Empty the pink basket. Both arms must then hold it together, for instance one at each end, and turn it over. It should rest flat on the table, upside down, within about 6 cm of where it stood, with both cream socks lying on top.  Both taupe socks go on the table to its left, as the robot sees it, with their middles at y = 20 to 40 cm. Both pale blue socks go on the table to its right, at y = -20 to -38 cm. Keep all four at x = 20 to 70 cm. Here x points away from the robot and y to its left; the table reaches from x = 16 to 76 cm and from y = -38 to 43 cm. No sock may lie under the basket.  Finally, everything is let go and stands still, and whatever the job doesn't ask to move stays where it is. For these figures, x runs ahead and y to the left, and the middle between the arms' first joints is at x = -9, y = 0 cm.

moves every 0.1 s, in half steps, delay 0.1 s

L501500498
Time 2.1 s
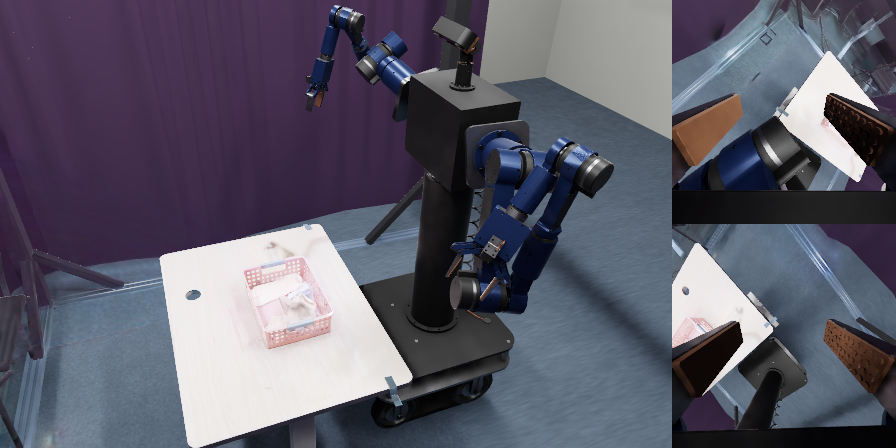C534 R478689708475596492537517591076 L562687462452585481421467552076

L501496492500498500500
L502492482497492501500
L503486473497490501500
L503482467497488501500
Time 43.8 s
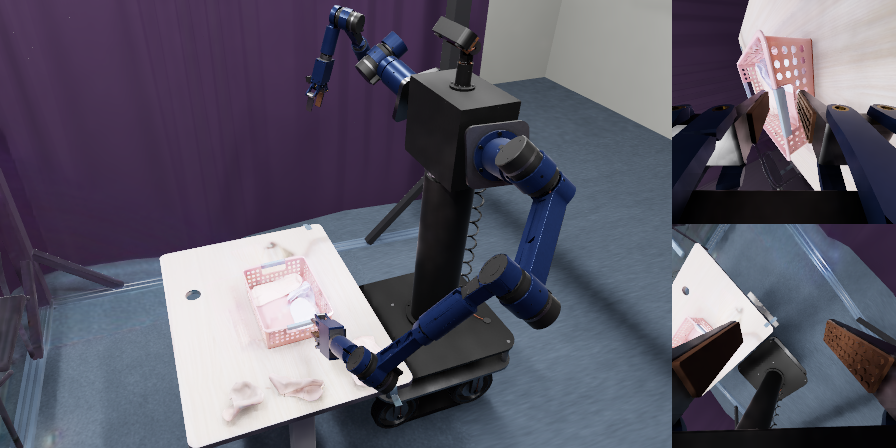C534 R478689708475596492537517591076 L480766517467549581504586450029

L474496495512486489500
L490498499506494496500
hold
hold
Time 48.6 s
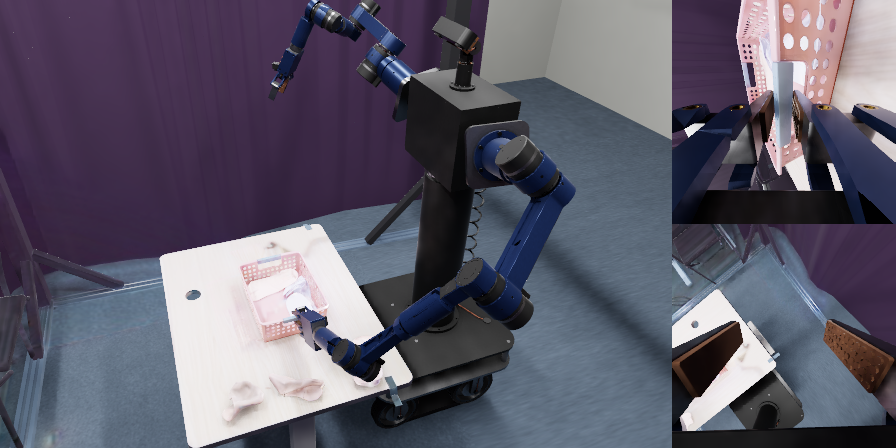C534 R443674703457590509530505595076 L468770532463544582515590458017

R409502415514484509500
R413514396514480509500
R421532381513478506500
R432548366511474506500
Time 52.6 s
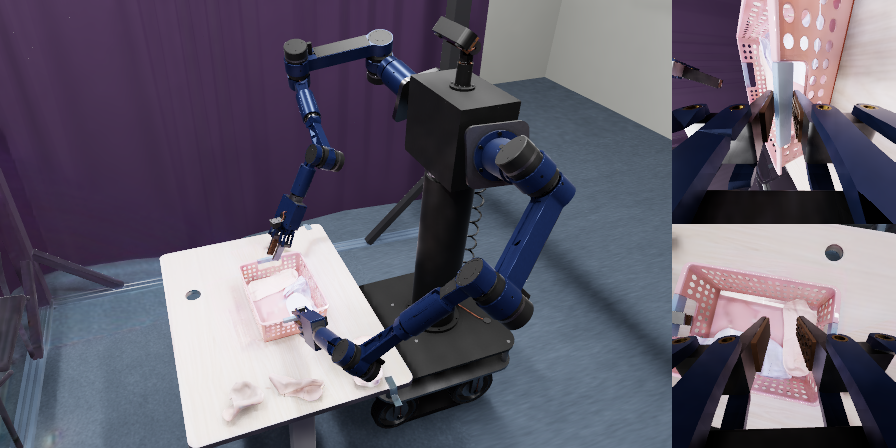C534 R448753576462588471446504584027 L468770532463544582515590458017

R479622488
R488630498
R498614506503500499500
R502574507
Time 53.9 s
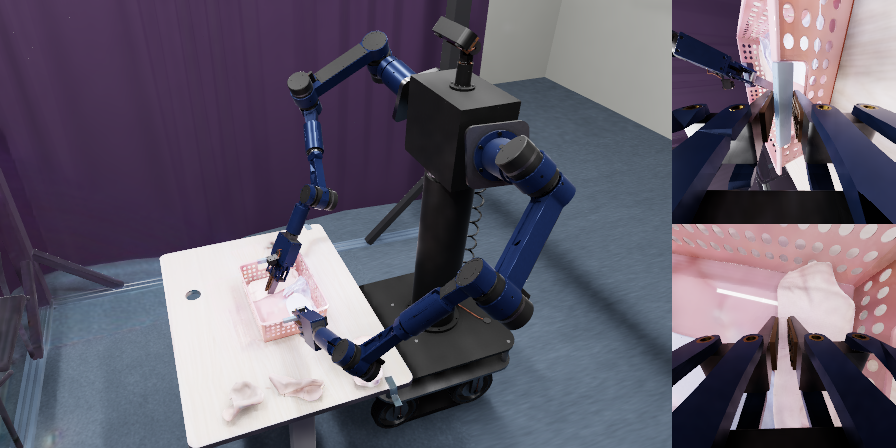C534 R444784573462588470445505584008 L468770532462544581515590458017

R500500500500500500492
R499500502500500500492
hold
hold
hold
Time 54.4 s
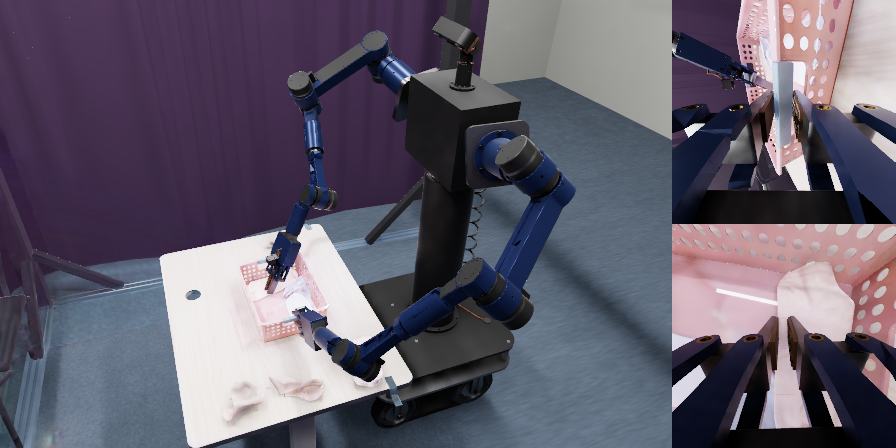C534 R444784574462588471445505584008 L468770532462544581515590458017

hold
R499486497
R496448492
R494400487498502499492
R500360489496502501492
R508340501
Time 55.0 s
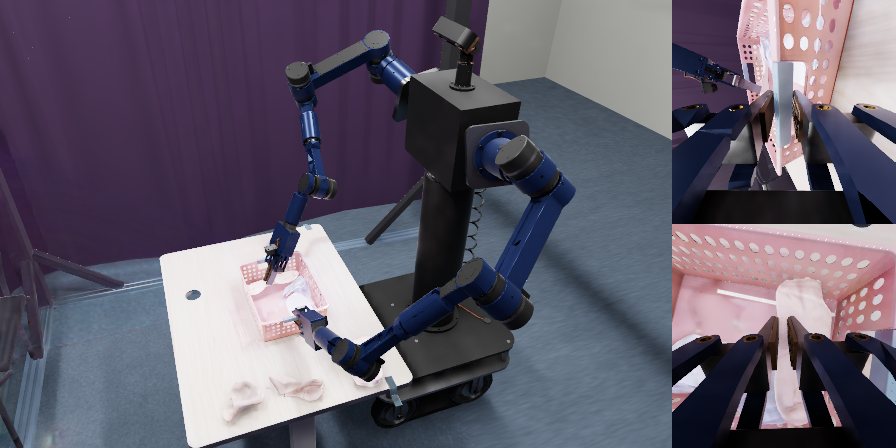C534 R444770573463588471447505584008 L468770533463544582515590459017

R521336514
R531344526
R534368535502498501492
R525402536
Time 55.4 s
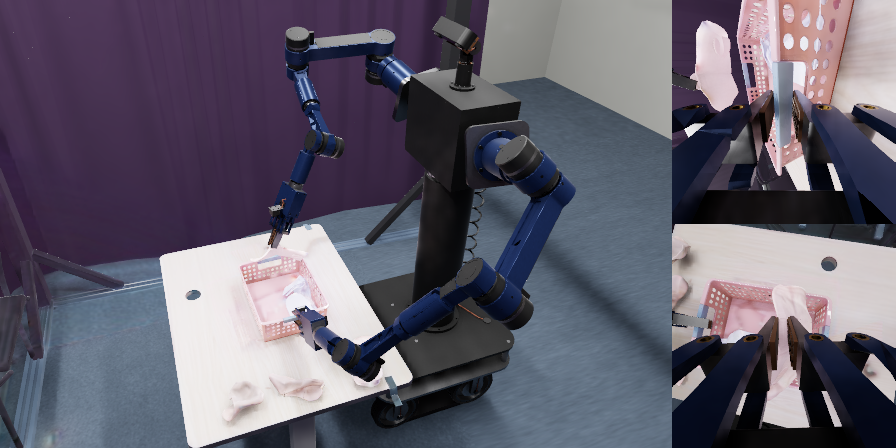C534 R450737577463588471447506584008 L468770533463544582515590459017

R516442522501498503492
R505478510
R500494500
hold
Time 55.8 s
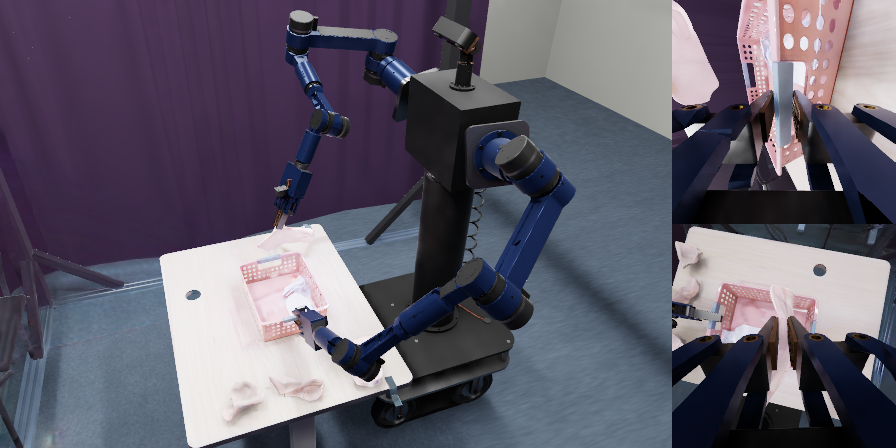C534 R454727581462588471446505584008 L468770533463544582515590459017

hold
hold
hold
hold
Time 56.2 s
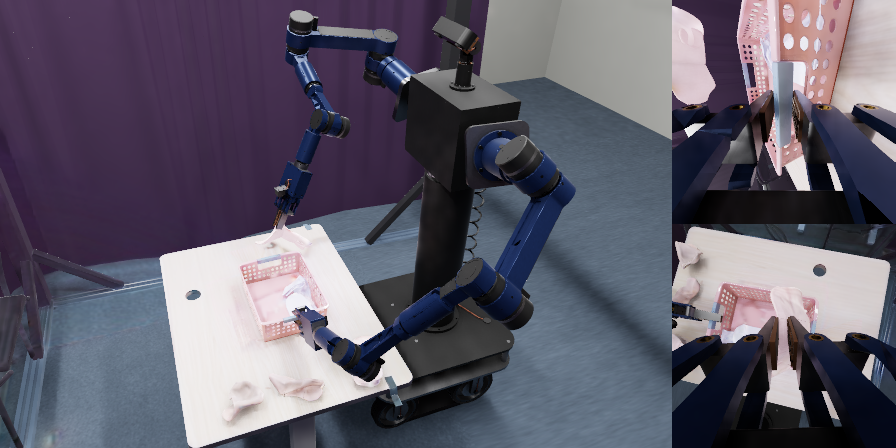C534 R454727581462588471446505584008 L468770533463544582515590459017

hold
hold
R492510518501504498492
R474538569503514497492
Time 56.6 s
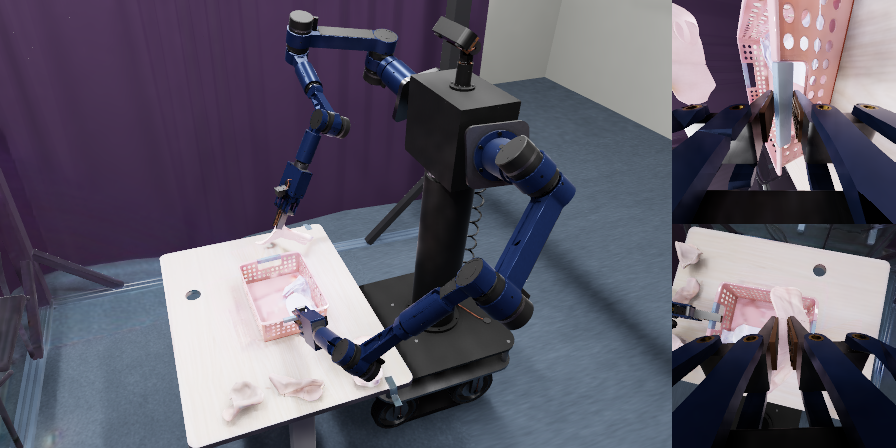C534 R453727582462588471446505584008 L468770533463544582515590459017

R456572633508524494492
R452594687514532490492
R463600722517536489492
R482596733518536491492
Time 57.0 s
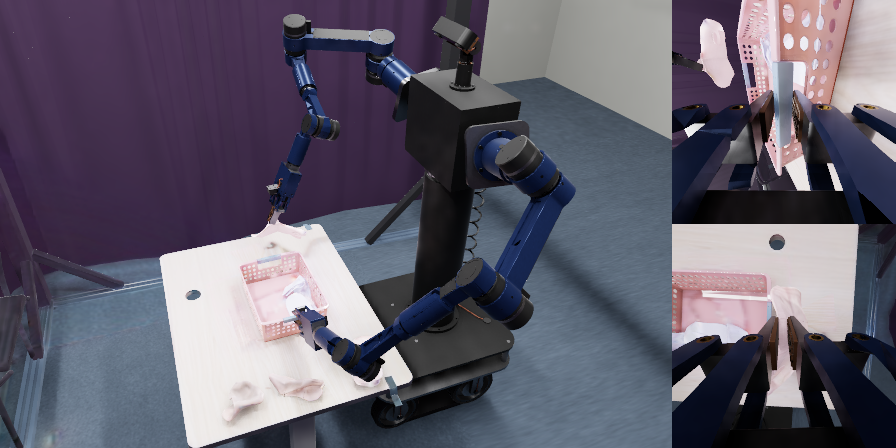C534 R445742613463592485463500593008 L468770533463544582515590459017

R498576719517534493492
R512554680515526495492
R510530611511514498492
R505512542504506499492
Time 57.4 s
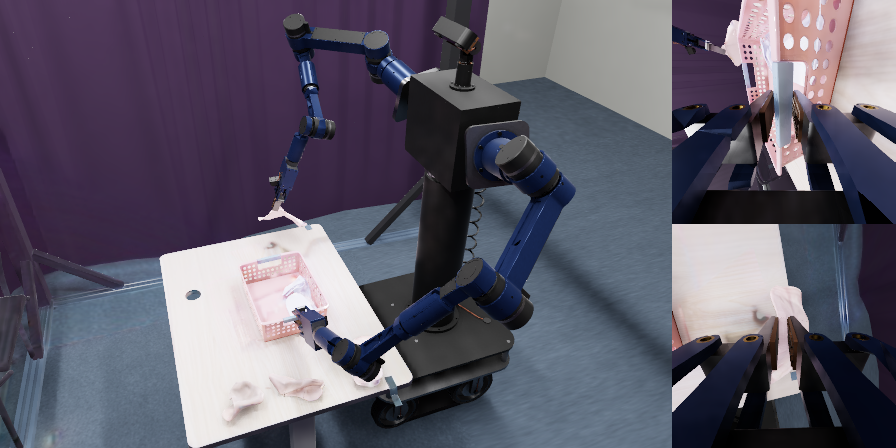C534 R445756654465594503484491598008 L468770533463544582515590459017

R501504509
hold
hold
hold
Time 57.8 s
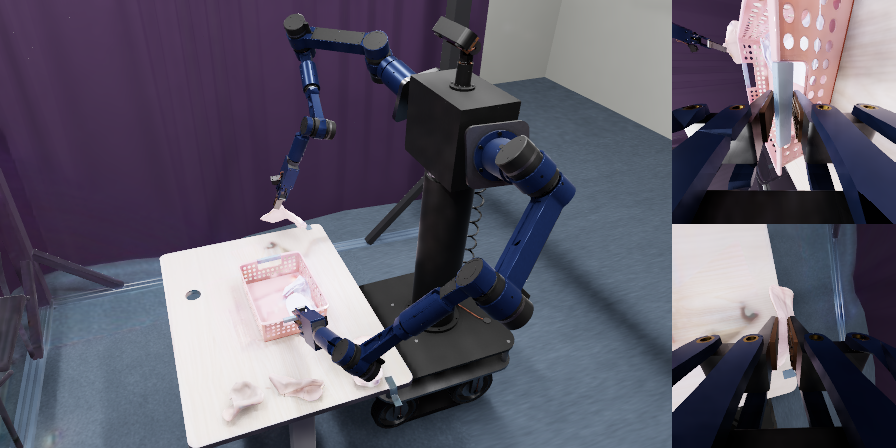C534 R445757657465594505485489598008 L468770533463544582515590459017

hold
hold
hold
R499514491
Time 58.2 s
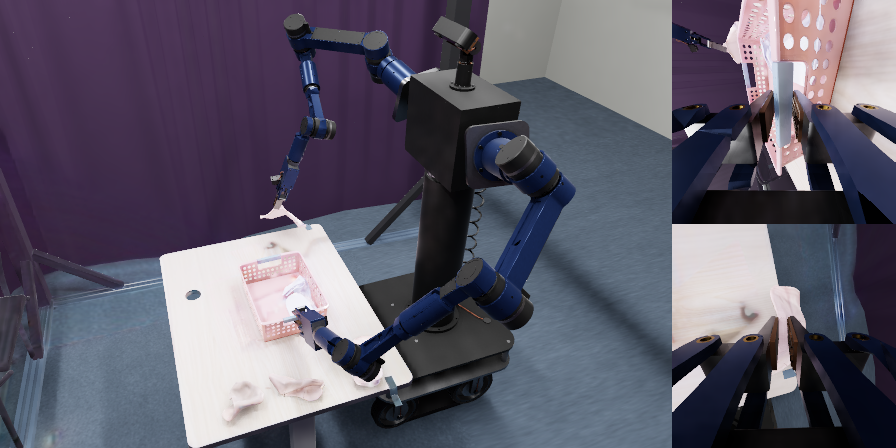C534 R445757657465594505485489598008 L468770533463544582515590459017

R495548471
R500586451
R514606441
R525600445
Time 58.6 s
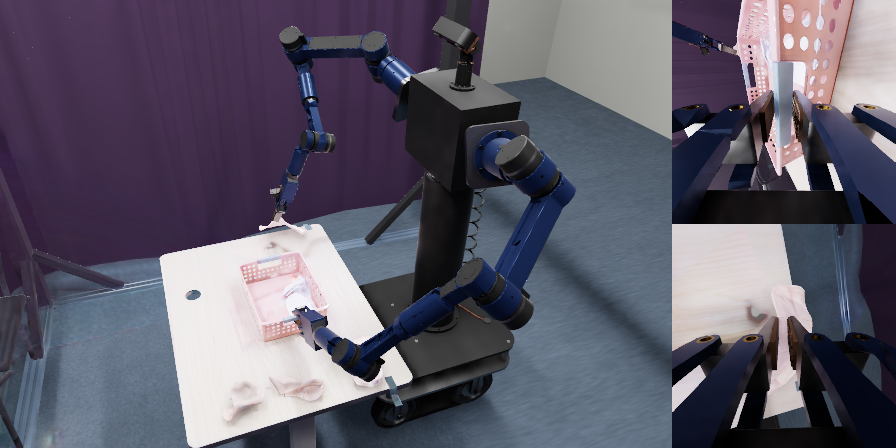C534 R445770650465594505485490598008 L468770533463544582515590459017

R524570462
R513528486
R505504498
hold
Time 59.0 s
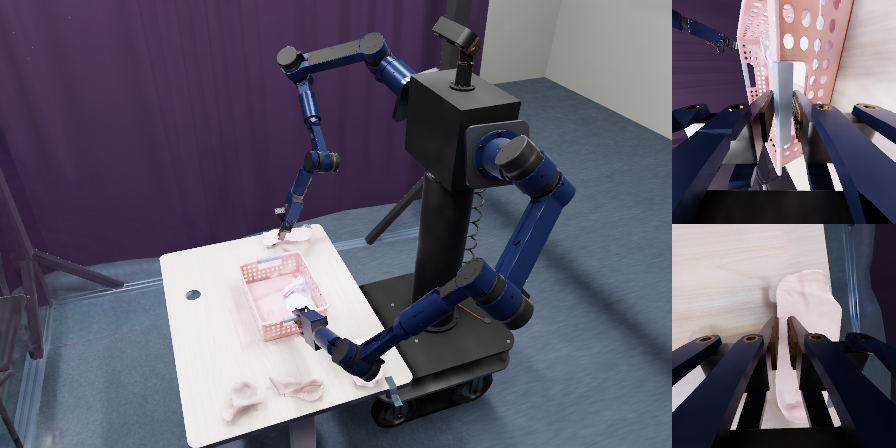C534 R449782643466594504485490598008 L468770533463544582515590459017

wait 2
R501500498500500500520
R500498500500500500520
R500492500500500500517
R500486500
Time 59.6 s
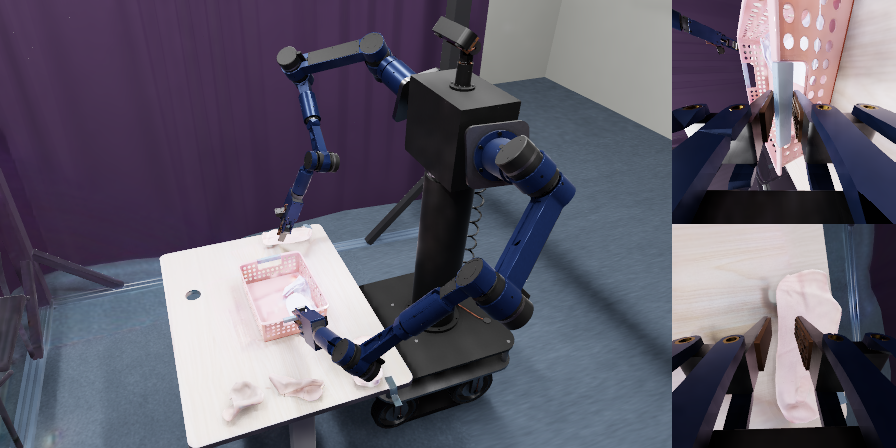C534 R448782644466594505485490598025 L468770533463544582515590459017

R500480500
R498474499
R498484499
R498494499
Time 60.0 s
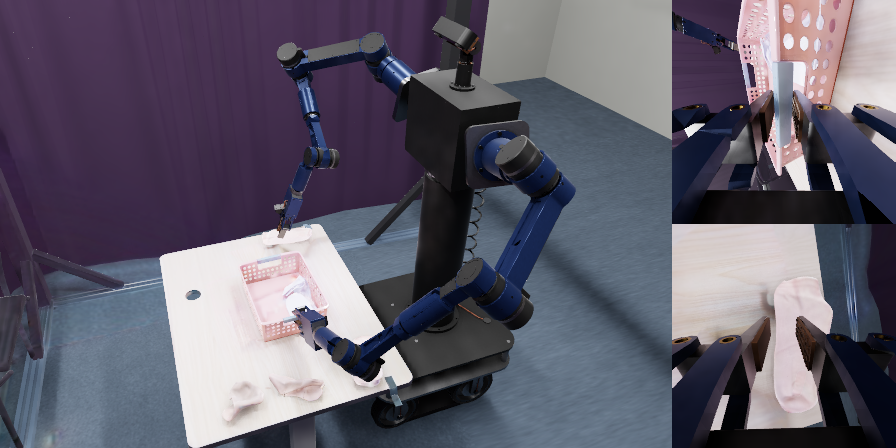C534 R448778644466594505485489598026 L468770533463544582515590459017

hold
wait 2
R504500495499502497500
R508498484492514493500
R512494466486528487500
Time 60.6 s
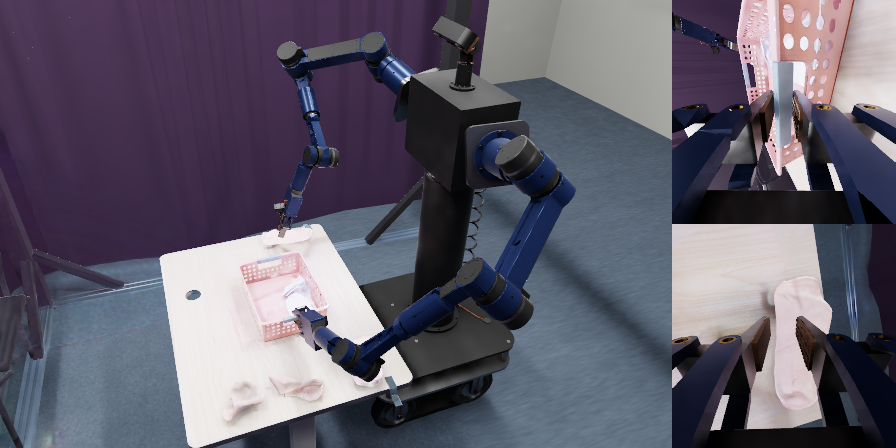C534 R449777643468594504488491599026 L468770533463544582515590459017

R518488449479538480500
R522478431476548479500
R524468419475554474500
R526458407472556471500
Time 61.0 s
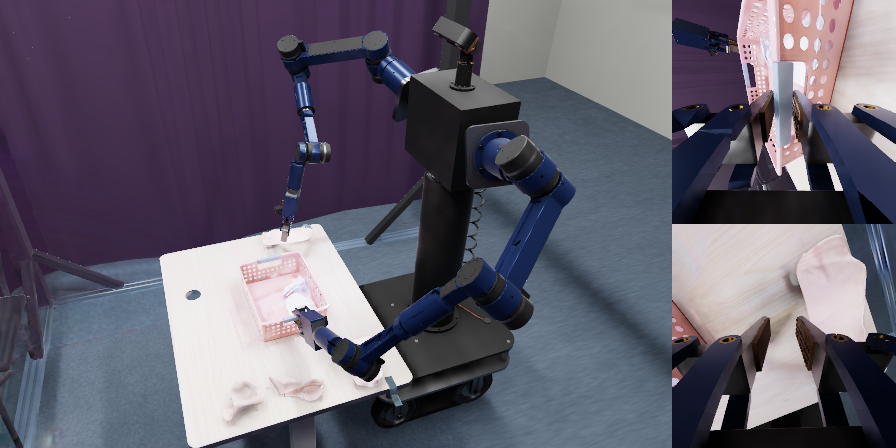C534 R454774631483599497521507598026 L468770533463544582515590459017

R521446404473556474500
R520440405476550472500
R519444415479542476500
R512454434483534481500
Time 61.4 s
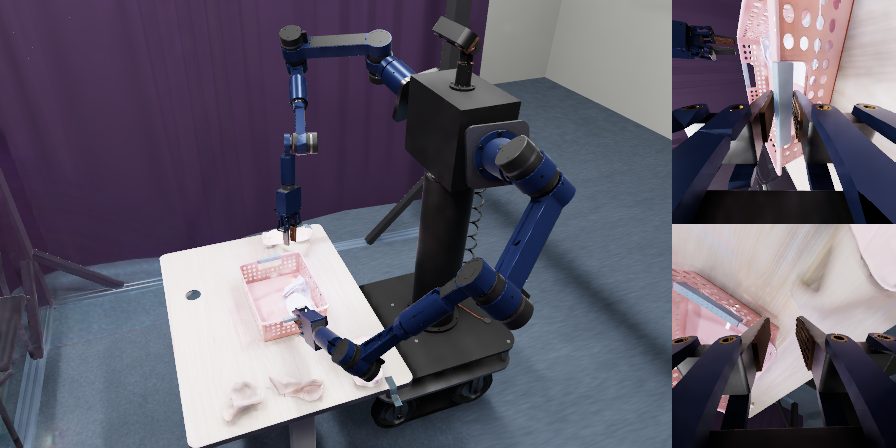C534 R460763611500598480560516578026 L468770533463544582515590459017

R507470460491518488500
R501488485497506497500
hold
hold
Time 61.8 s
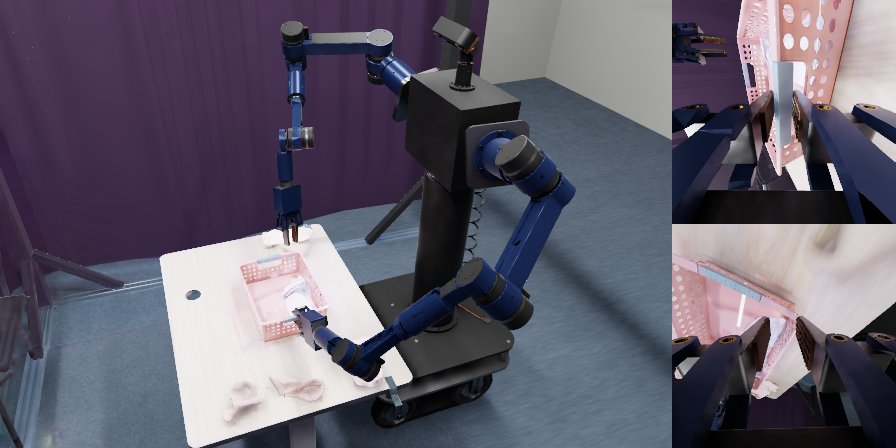C534 R461758603504596474571516569026 L468770533463544582515590459017

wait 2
R501504479496510494500
R505512425483536477500
R501514369471564460500
R487508347467576455500
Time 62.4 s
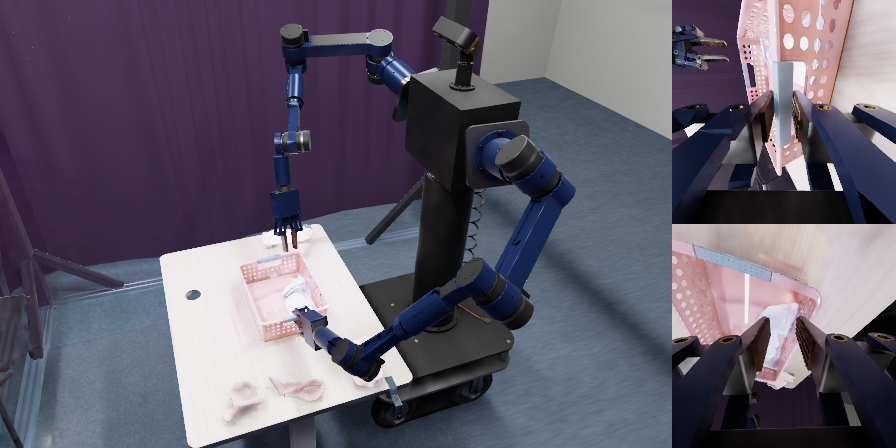C534 R461759591509592463585512551026 L468770533463544582515590459017

R478502361470568458500
R480500412482544473500
R492500468493516489500
hold
